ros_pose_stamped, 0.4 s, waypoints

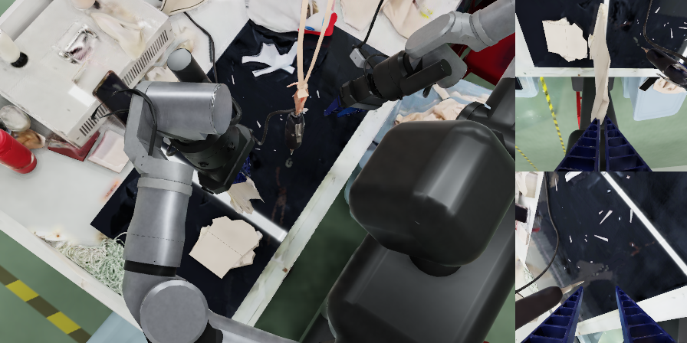R 274 -292 92, 50 37 -79, -54 -57 -61, 45. L 319 11 337, -22 -10 -97, 10 -99 8, 8. Camera 157 207 1226, 16 -23 -96, -83 -56 0
right_pose: {position: {x: 0.2743, y: -0.2916, z: 0.0924}, orientation: {x: -0.870, y: 0.367, z: -0.168, w: 0.282}}
right_gripper: {position: 0.0448}
left_pose: {position: {x: 0.3188, y: 0.0112, z: 0.3373}, orientation: {x: 0.991, y: 0.045, z: -0.115, w: 0.047}}
left_gripper: {position: 0.0077}

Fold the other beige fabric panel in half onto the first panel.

right_pose: {position: {x: 0.2741, y: -0.2916, z: 0.0923}, orientation: {x: -0.870, y: 0.367, z: -0.168, w: 0.282}}
right_gripper: {position: 0.0452}
left_pose: {position: {x: 0.3214, y: 0.0109, z: 0.3357}, orientation: {x: 0.966, y: 0.128, z: -0.216, w: 0.061}}
left_gripper: {position: 0.0000}
